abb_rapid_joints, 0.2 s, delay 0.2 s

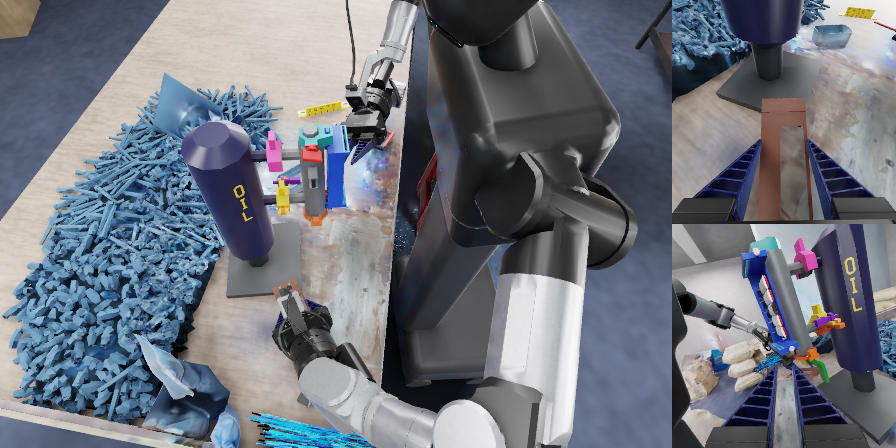R joints -16 -83 72 -119 -30 -53 -68, 223 -94 255, 37 92 15, 90 -32 -31, 21. L joints -33 72 -63 -91 -28 -28 13, 356 170 59, 29 -77 -57, -92 -39 6, 59. Camera 278 469 887, -3 -53 -85, -100 5 0
T_ROB_R: MoveAbsJ [-16.5,-83.4,71.6,-119.3,-30.1,-52.9,-67.6], vmax, fine, tool0;
T_ROB_R: g_MoveTo 20.9;
T_ROB_L: MoveAbsJ [-32.6,71.9,-63.3,-91.4,-27.6,-27.6,12.7], vmax, fine, tool0;
T_ROB_L: g_MoveTo 59.3;

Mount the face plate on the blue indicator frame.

T_ROB_R: MoveAbsJ [-9.8,-76.6,73.6,-113.7,-33.0,-56.7,-71.5], vmax, fine, tool0;
T_ROB_R: g_MoveTo 21.0;
T_ROB_L: MoveAbsJ [-26.7,70.7,-59.7,-98.4,-26.9,-25.4,19.3], vmax, fine, tool0;
T_ROB_L: g_MoveTo 19.2;
